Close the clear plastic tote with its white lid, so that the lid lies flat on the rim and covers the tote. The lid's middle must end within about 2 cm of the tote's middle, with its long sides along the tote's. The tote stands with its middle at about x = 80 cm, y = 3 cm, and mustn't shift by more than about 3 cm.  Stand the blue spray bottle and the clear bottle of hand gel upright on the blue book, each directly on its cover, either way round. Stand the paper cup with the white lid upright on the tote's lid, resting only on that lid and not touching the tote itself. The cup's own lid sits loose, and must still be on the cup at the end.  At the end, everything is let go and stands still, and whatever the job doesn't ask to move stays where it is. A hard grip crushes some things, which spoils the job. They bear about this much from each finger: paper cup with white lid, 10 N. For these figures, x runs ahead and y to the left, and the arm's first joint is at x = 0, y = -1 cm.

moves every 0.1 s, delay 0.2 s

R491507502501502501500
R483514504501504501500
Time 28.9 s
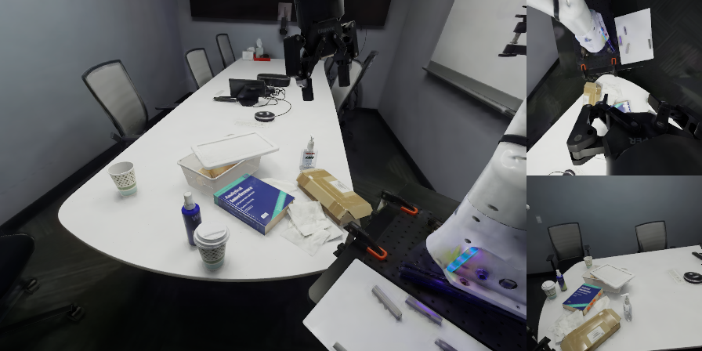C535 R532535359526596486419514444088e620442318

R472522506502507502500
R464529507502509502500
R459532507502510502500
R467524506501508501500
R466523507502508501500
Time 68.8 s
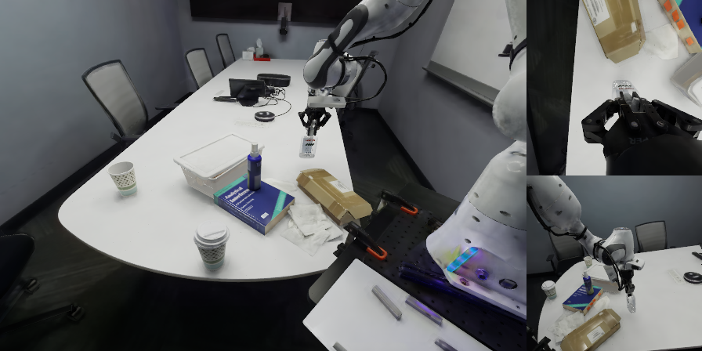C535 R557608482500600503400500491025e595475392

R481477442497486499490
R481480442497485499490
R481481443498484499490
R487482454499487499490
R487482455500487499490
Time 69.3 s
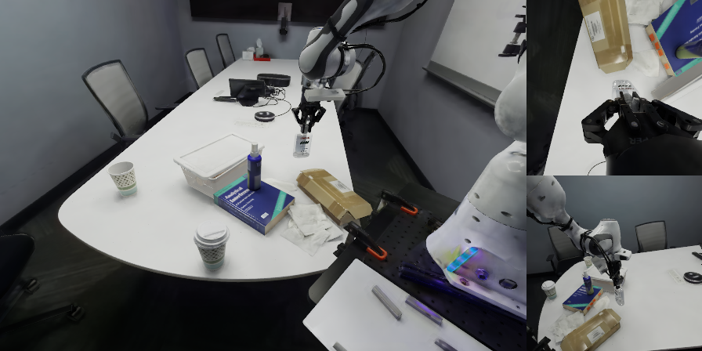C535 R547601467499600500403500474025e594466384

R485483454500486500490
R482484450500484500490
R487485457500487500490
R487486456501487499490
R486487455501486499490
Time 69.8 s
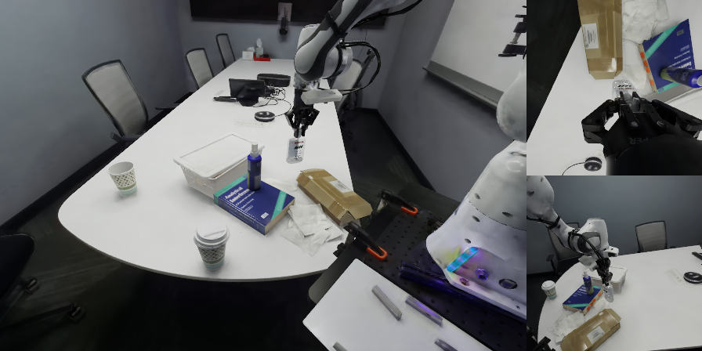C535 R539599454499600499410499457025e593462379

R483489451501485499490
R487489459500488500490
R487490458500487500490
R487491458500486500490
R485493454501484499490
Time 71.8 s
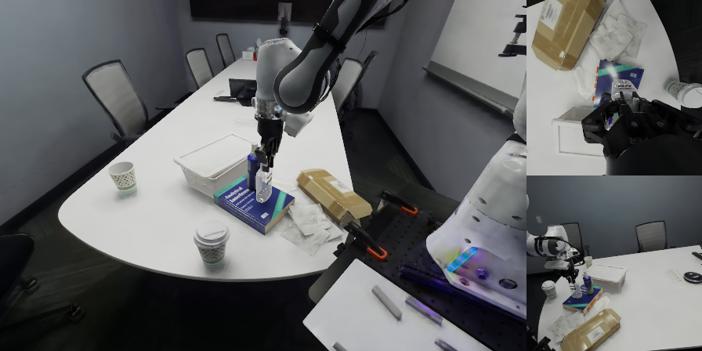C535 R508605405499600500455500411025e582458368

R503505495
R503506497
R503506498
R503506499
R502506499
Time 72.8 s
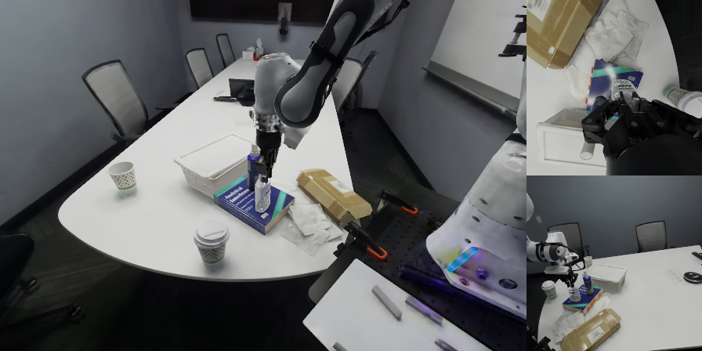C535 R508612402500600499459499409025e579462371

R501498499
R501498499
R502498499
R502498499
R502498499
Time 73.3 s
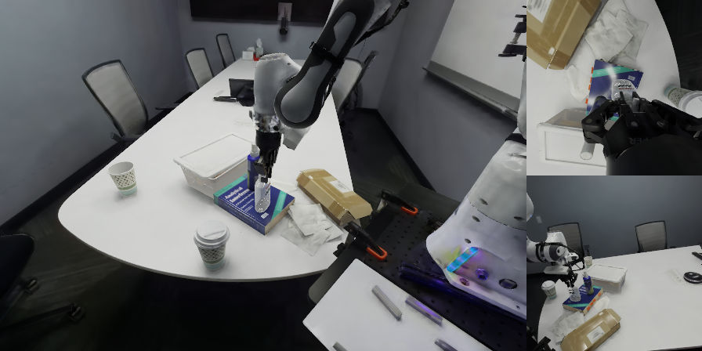C535 R508612402500600500458500409025e579462370

R502498500
R502498500
R502498500
R502498500
R502498500
R502498500
R502498500
R502498499
R502498499
R502499499
R501499499
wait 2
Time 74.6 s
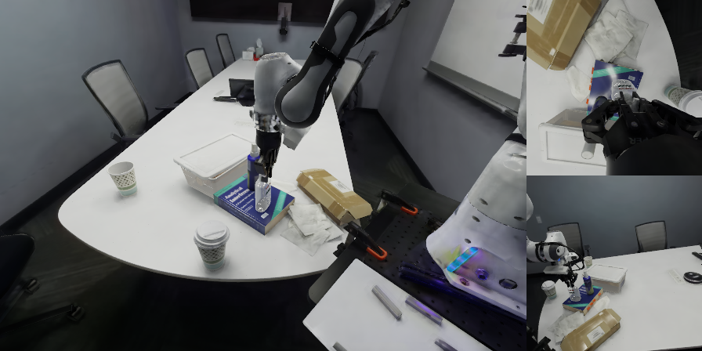C535 R508612402500600500458500409025e579461370

hold
R500500499500500500540
R500500499500500500540
R500490500500500500540
R500480500500500500540
R500463499500500500540
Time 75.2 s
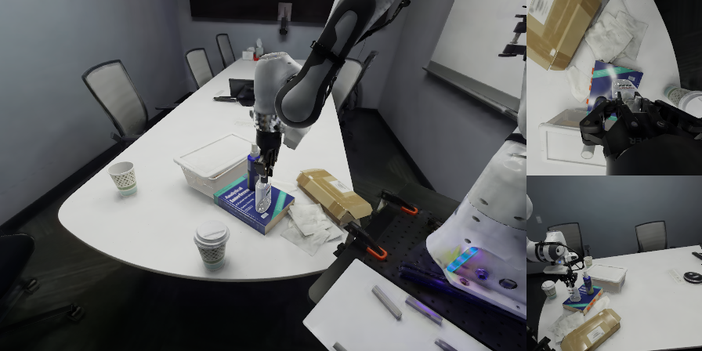C535 R508612402500600500458500409038e579461369

R499449496499500500536
R498449489500496498527
R497453484501493496518
R493470474503488492509
R488484466505485489500
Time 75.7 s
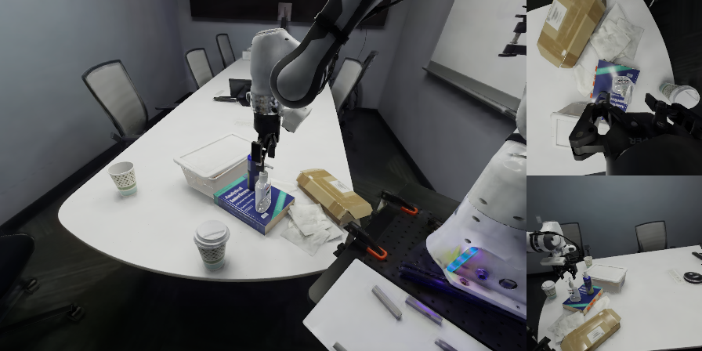C535 R507598402503600502459503409083e583455363

R483496461506482487500
R478502460507481486500
R474504461508481485500
R472507463508481485500
R470511463507481485500
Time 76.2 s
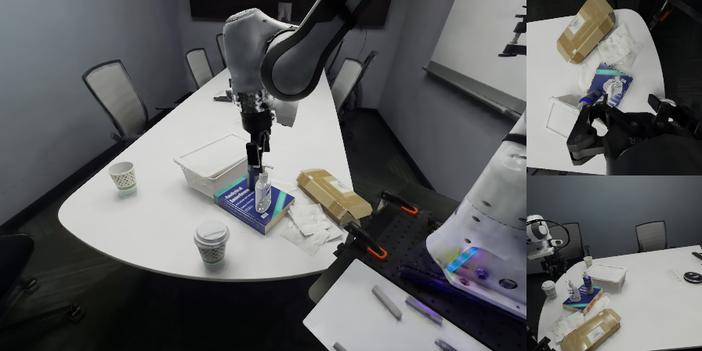C535 R504591388517598513480516403088e581452354

R469514463507481484500
R469517464507482484500
R469520464507482484500
R469523464507482484500
R469525464507482484500
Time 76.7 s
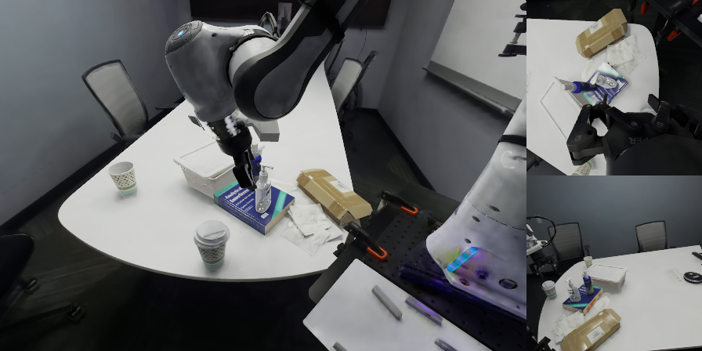C535 R497591374530590532511530405088e571457350

R470528464507481483500
R470530464506481483500
R471533464506481482500
R472536465506481482500
R472538467506481482500
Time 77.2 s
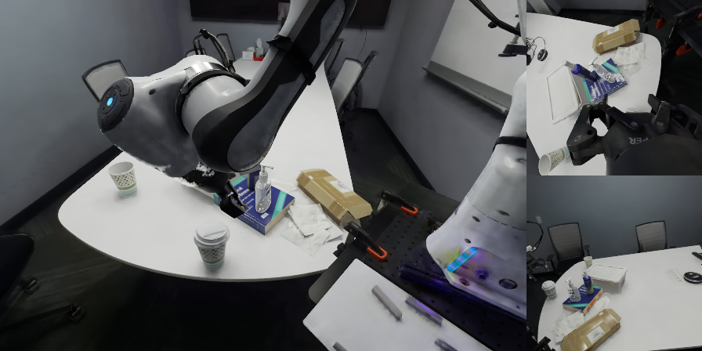C535 R490595360537577552540537416088e556467345

R473541468506481481500
R474542469506481481500
R474543468507481481500
R475543468507481481500
R475543468507481480500
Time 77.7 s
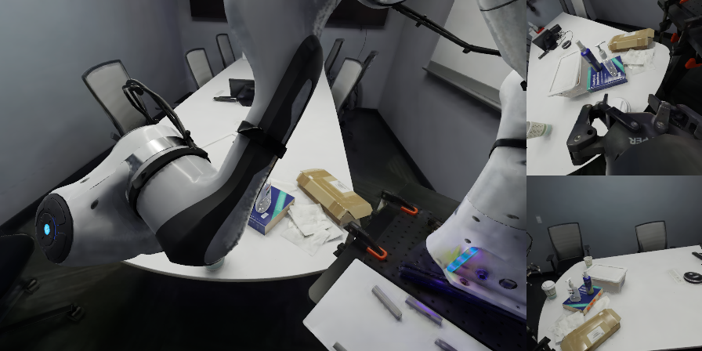C535 R482604348536563569567534434088e542483334

R476543468507481480500
R476544468508482480500
R478544471508482481500
R480544475508483481500
R486537484505488485500
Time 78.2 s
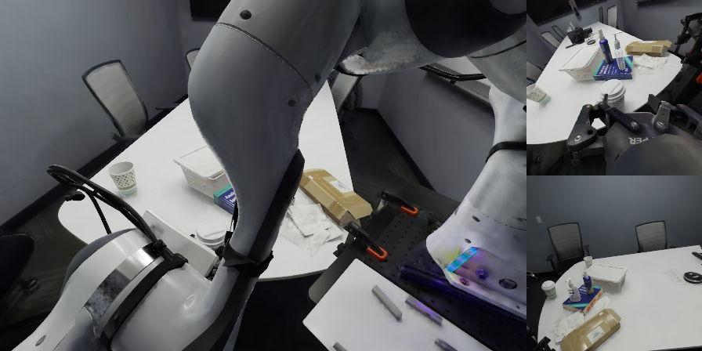C535 R475614335526546585588524459088e535501319

R490536494505490486500
R493533502504491487500
R495532506503491487500
R497529506502493489500
R499527505502494491500
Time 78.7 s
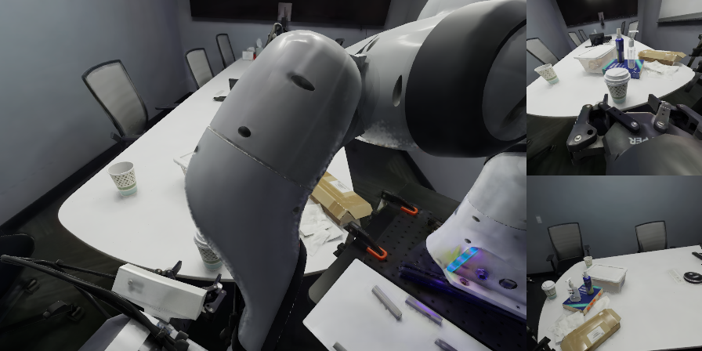C535 R470622330516534593597513478088e534516309

R500525504501495492500
R501524504501495492500
R501524505501495492500
R501525505501495492500
R501525505500496493500
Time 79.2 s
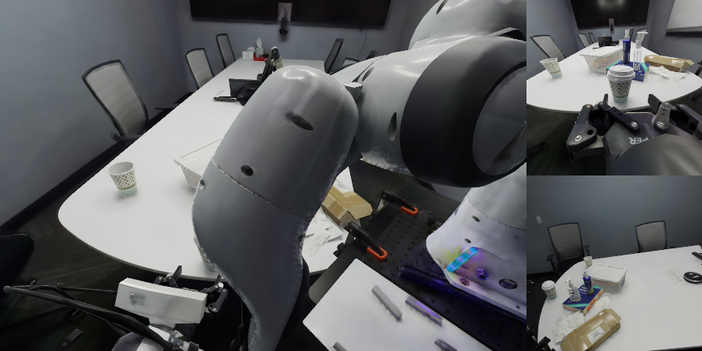C535 R470626332511529595599507486088e534521307

R501523503499497494500
R501521502499498495500
R501519501498499496500
R501519501498500496500
R501518501498500496500
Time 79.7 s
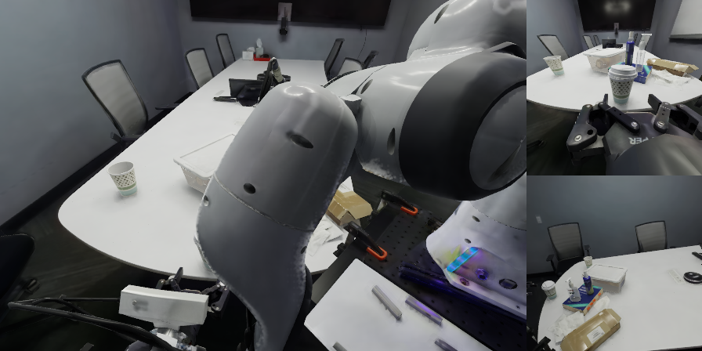C535 R470628333508526596600503491088e534523306

R501518501498500496500
R501517501498500497500
R501513500
R500508500
R499502499
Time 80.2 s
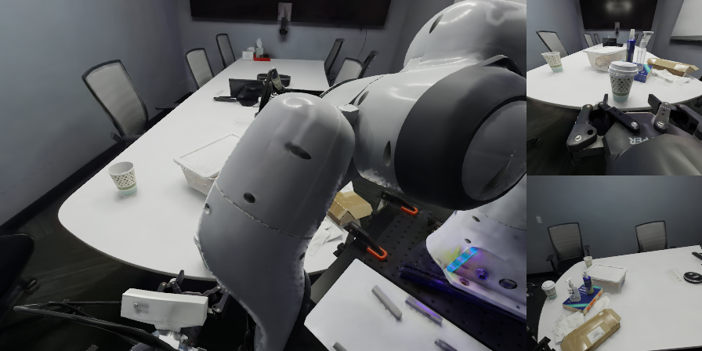C535 R470631333509526596600500491088e535525306

hold
R500498499
R501498499
R502499500
R502499500
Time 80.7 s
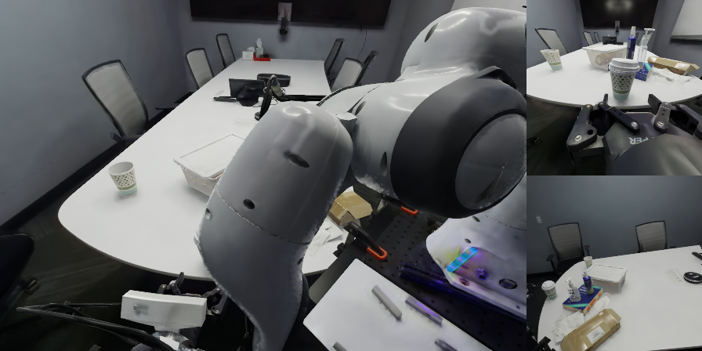C535 R470633333509527596600500491088e535527306

R502499500
R502499500
R502499500
R502499500
R502499500
R502499500
R502499500
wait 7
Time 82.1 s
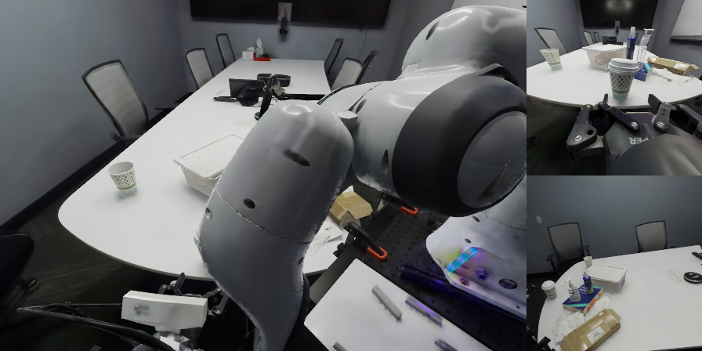C535 R470633333509527596600499491088e535527306

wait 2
R500504507
R500507513
R500514525
R501520535
R502523542
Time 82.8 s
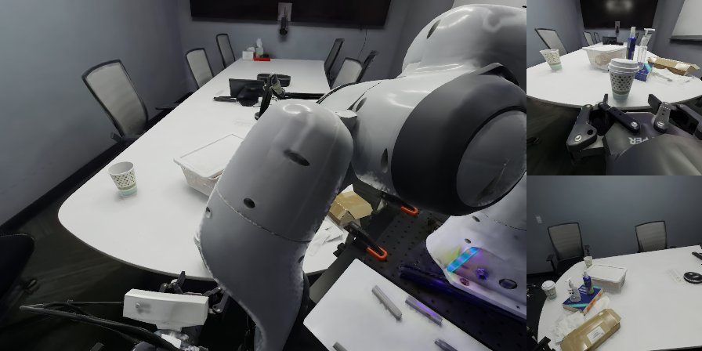C535 R470633334509527596600500491088e534527307

R502524544
R501521541
R500517537
R499512529
R498508522
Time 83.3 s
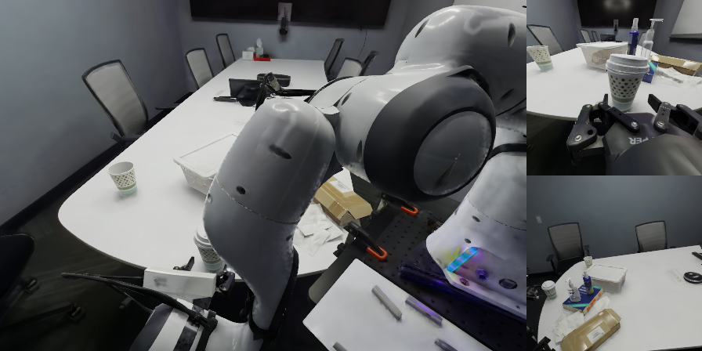C535 R472639349510527596599499489088e533527313

R498506518
R498504516
R498503515
R497501514
R497500510499498501489
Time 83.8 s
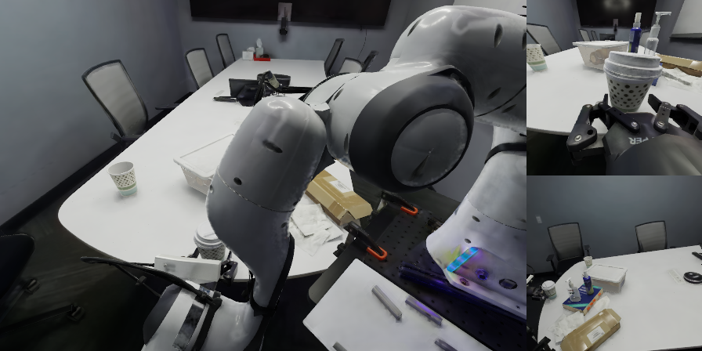C535 R473642358511527596599499489088e532527317

R496500506499498501489
R496499503499498501492
R496499501
R496494501
R496489501
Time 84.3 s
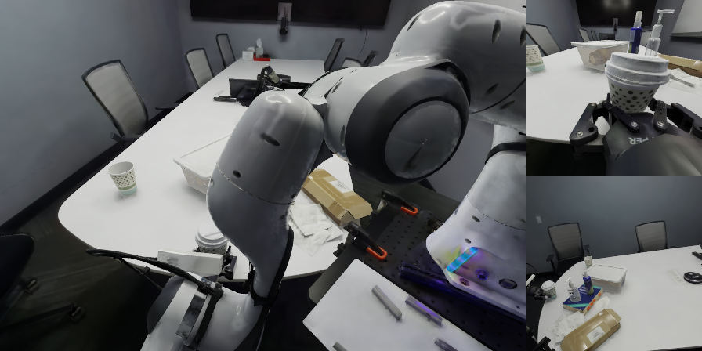C535 R473641361511528596599500489077e532526318

R497478500
R498469500
R499460500
R500455500
R502466499
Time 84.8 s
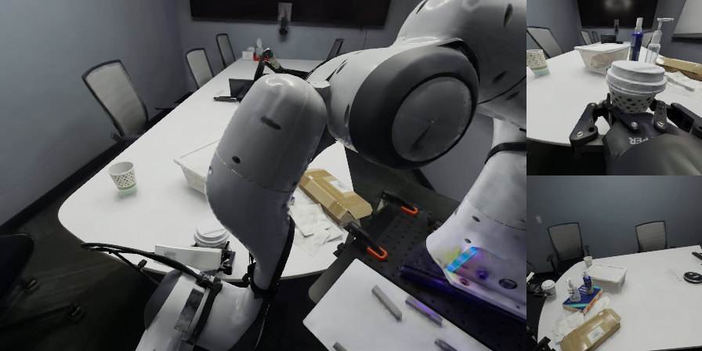C535 R472635361509527596600500490077e532521318

R504479499
R505491498
R505499498
R504502498
R502502498
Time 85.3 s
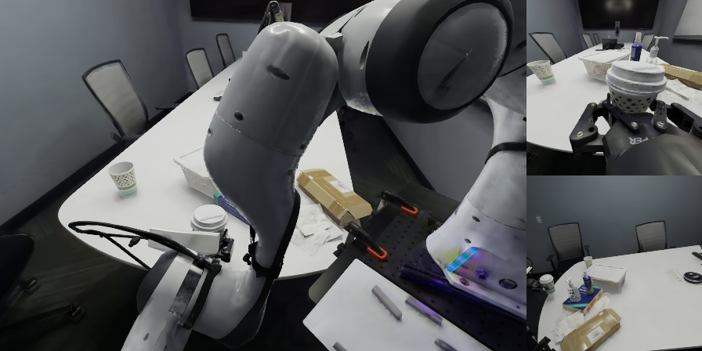C535 R471625361508527596600501491077e533511319

hold
hold
R498499500
R498498500
R498498500
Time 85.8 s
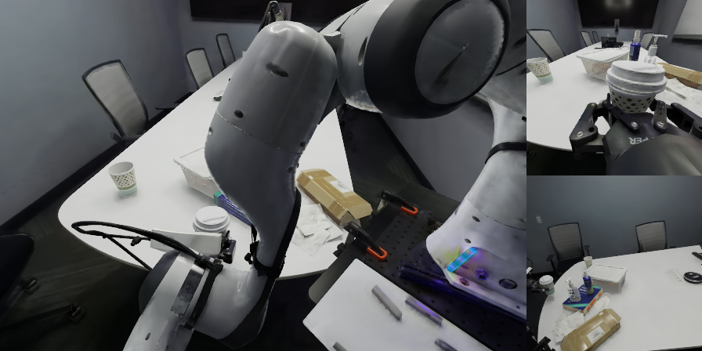C535 R472626361509529595600500490077e533510320

R498498500
hold
hold
hold
hold
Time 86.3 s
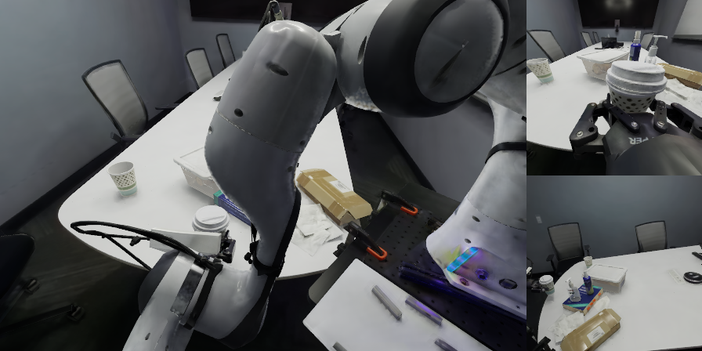C535 R472625361509528596600500491077e533510321

hold
R497495510
R496489520501499499500
R493477540
R491467556500498499500
R491460567
R491459570497497499500
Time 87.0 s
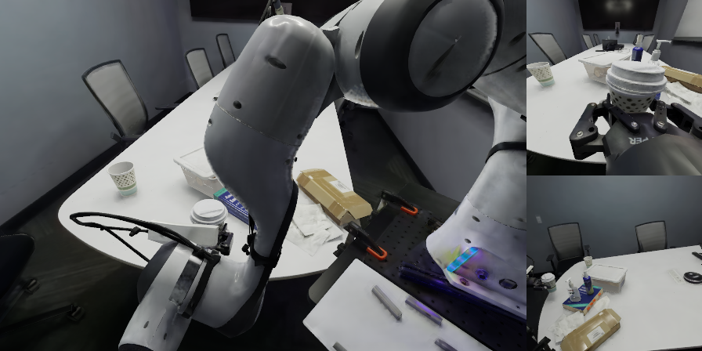C535 R470622367509526596600501491077e533508323

R494464562497497499500
R496470552497496499500
R497476543497496499500
R499485528498496499500
R499489529498496499500
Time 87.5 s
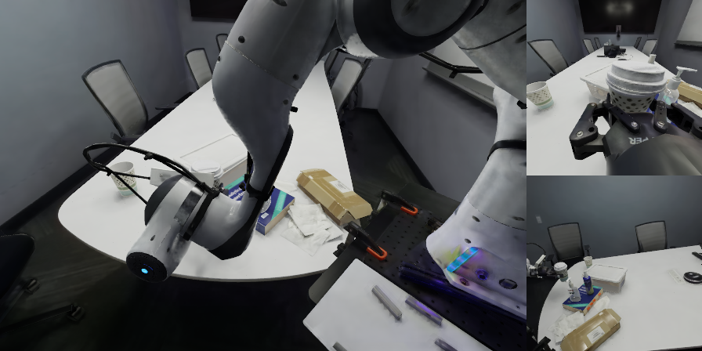C535 R465607391508526596600501492077e535498334

R497490533498496499500
R496489540498497499500
R497492532497497499500
R496494535497497499500
R494495536497497499500
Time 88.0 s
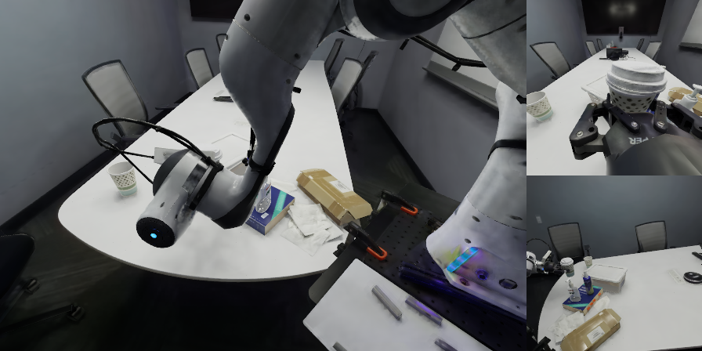C535 R463602404506525597600501494077e537494338

R492495541497497499500
R493498533497498499500
R492500536498498499500
R490502538498497500500
R487504543498497500500
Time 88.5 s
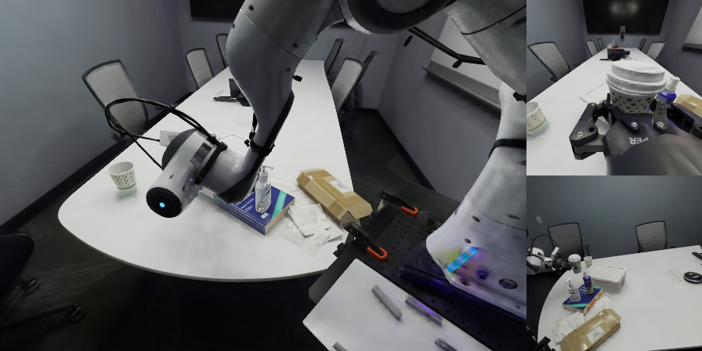C535 R462598418505526596600500495077e539493344

R489506535498497500500
R488509538498497499500
R487511539498497499500
R485511544498497499500
R486511537499497500500
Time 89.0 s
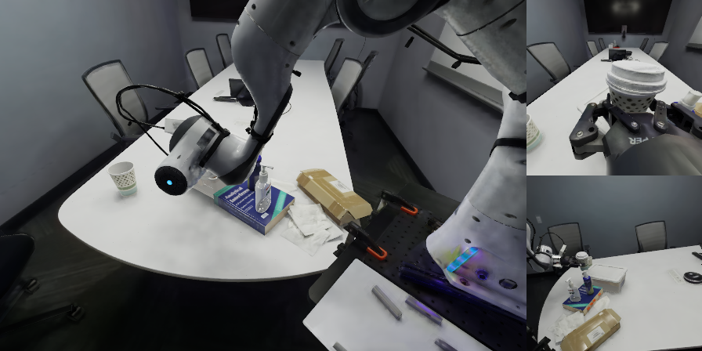C535 R460597432503526596600500496077e540494350

R485514539499497500500
R484517540499497500500
R484518538499497500500
R486527528499497500500
R487535517
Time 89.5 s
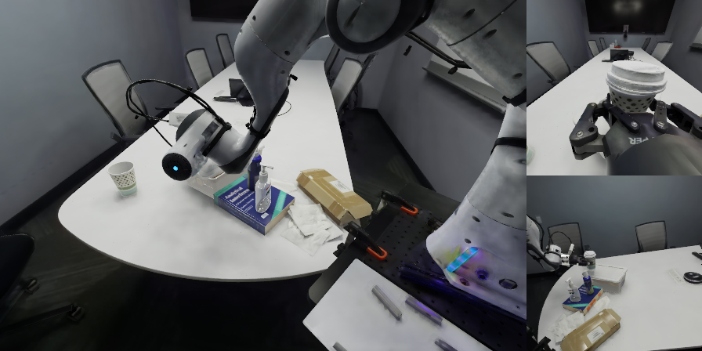C535 R458598446503527596600500497077e539500355

R488537507
R489535502
R489529502
R489524502
R490516502499498501511
